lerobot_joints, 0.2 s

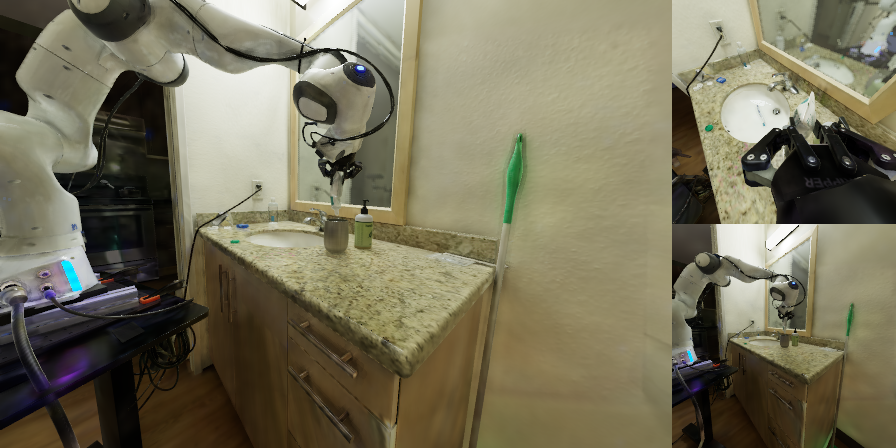R joints -53 30 -12 -86 62 99 66, 502 -502 241, 70 42 -58, 50 -87 -3, 35. Camera -176 -797 202, 91 39 -14, 40 -92 3
{"j1.pos": -52.7, "j2.pos": 30.2, "j3.pos": -11.8, "j4.pos": -85.7, "j5.pos": 61.6, "j6.pos": 99.1, "j7.pos": 66.2, "grip.pos": 39}

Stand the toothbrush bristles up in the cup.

{"j1.pos": -52.9, "j2.pos": 33.2, "j3.pos": -11.1, "j4.pos": -86.5, "j5.pos": 62.7, "j6.pos": 101.4, "j7.pos": 62.5, "grip.pos": 0}
